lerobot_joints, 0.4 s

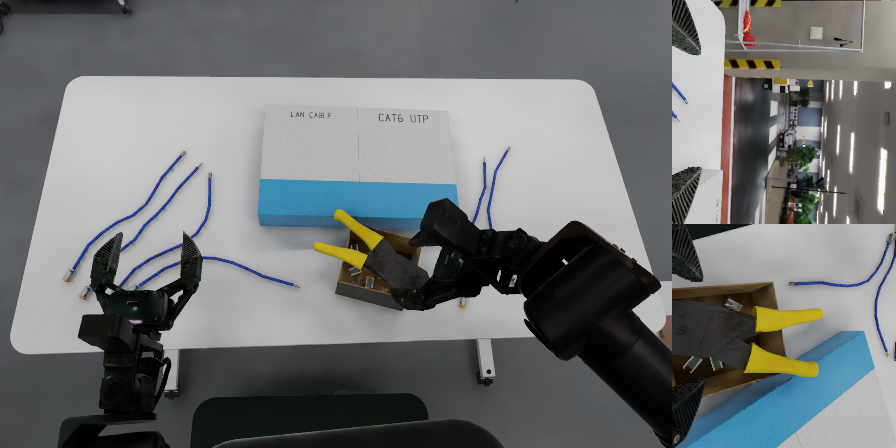R joints -12 -50 25 -132 -16 65 40, 383 -139 100, 25 51 -82, 90 -43 1, 84. L joints 30 2 4 -114 6 -11 -4, 437 253 159, 100 0 0, 0 -100 5, 95. Camera 131 20 862, 40 -7 -92, -2 -100 6
{"right_j1.pos": -11.6, "right_j2.pos": -50.0, "right_j3.pos": 25.4, "right_j4.pos": -131.9, "right_j5.pos": -16.5, "right_j6.pos": 64.8, "right_j7.pos": 39.8, "right_grip.pos": 88, "left_j1.pos": 30.2, "left_j2.pos": 2.0, "left_j3.pos": 4.0, "left_j4.pos": -114.2, "left_j5.pos": 6.2, "left_j6.pos": -11.0, "left_j7.pos": -3.6, "left_grip.pos": 100}

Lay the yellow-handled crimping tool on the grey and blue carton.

{"right_j1.pos": -11.4, "right_j2.pos": -49.0, "right_j3.pos": 27.9, "right_j4.pos": -128.8, "right_j5.pos": -14.7, "right_j6.pos": 61.5, "right_j7.pos": 39.2, "right_grip.pos": 46, "left_j1.pos": 30.2, "left_j2.pos": 2.0, "left_j3.pos": 4.0, "left_j4.pos": -114.2, "left_j5.pos": 6.2, "left_j6.pos": -11.0, "left_j7.pos": -3.6, "left_grip.pos": 100}
